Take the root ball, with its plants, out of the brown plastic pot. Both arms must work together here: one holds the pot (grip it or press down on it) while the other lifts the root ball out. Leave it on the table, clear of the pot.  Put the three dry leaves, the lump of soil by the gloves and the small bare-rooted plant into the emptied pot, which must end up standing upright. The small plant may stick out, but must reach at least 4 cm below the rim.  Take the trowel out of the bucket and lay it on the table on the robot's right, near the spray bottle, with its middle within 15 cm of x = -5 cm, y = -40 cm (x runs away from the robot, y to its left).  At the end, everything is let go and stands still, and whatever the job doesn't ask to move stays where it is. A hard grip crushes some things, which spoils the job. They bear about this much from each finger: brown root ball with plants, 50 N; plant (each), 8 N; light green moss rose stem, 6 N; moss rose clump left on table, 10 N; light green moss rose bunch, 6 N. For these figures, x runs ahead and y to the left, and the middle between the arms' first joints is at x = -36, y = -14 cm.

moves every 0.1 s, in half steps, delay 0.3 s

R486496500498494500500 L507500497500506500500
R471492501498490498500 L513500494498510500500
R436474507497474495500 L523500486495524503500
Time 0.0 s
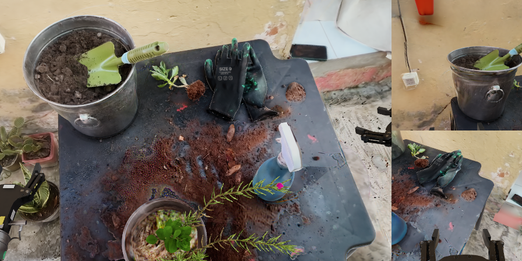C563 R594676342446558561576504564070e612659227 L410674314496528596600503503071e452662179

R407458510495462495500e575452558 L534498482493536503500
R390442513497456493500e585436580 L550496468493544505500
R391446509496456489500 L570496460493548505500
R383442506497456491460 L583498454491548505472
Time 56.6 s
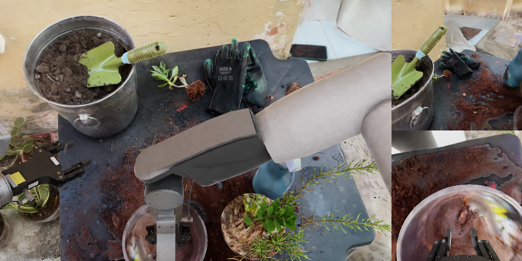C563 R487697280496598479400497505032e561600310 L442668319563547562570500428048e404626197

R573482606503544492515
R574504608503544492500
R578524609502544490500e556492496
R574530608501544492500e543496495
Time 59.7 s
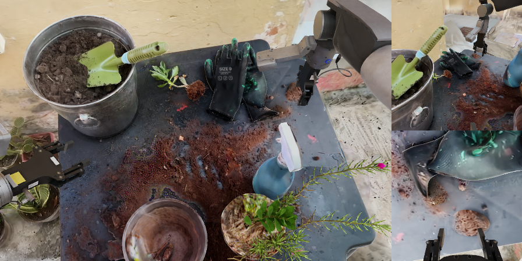C563 R570712381500600500505500600054e584614309 L442668319563547562570500428048e404626197

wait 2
R498514500
R494526499
R493536495
R495534495
R499522496500500498471e490514496
R501510494500500500471e504502499
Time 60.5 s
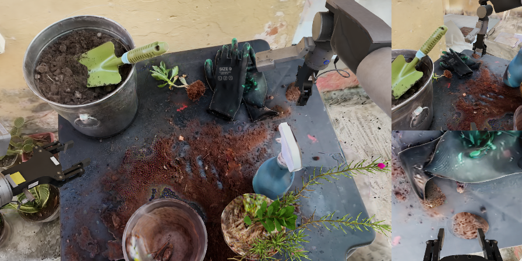C563 R569714382500600500505500600054e582616309 L442668319563547562570500428048e404626197

R501504496500500500481
R504500501500500498494
R502500500500500498494
R502500500500500500494
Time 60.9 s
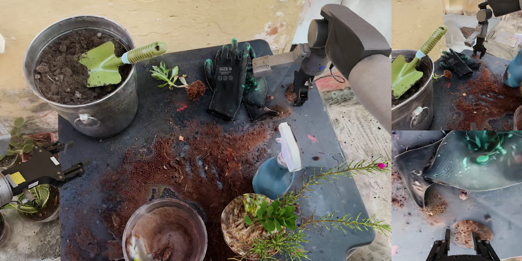C563 R569718381499600501505500600032e580619309 L442668319563547562570500428048e404626197

R502500498500500500504
hold
hold
hold
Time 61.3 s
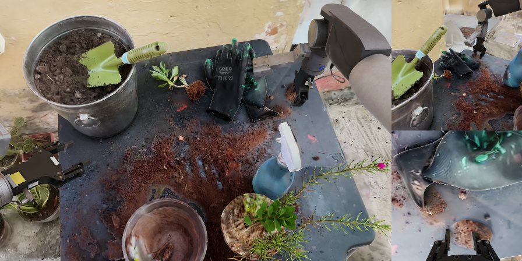C563 R569718381500600501505499600032e580618309 L442668319563547562570500428048e404626197

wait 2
R500486500
R498472500498498500500
R480452484493488503500e521462506
R461444467487482504500
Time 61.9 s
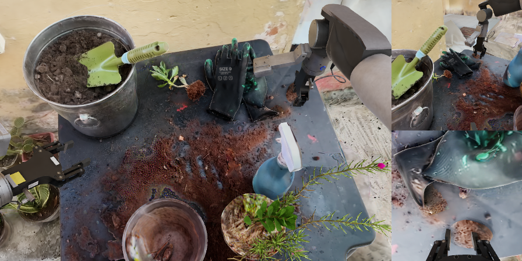C563 R569718381500600501505499600032e581617309 L442668319563547562570500428048e404626197

R436440448487480504500
R416444434489480502500
R406448423491480505500
R406452423493482505500
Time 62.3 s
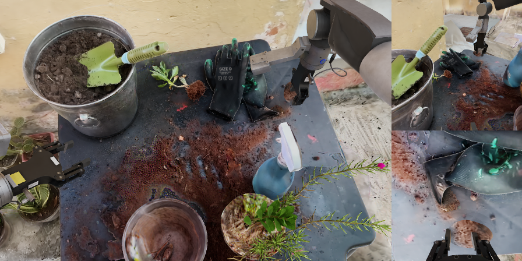C563 R564709376499600494497506600032e586610310 L442668319563547562570500428048e404626197

R407454419495484503500
R405454416495486503500
R408454413495486505500
R412456411497486504500
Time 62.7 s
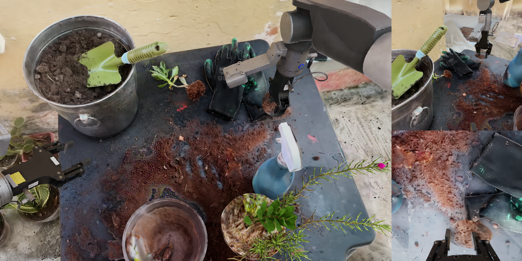C563 R546700361499599488485512598032e590600310 L442668319563547562570500428048e404626197

R413458406499488504500
R414460402501488504500
R418462398501486504500
R419464396499486504500
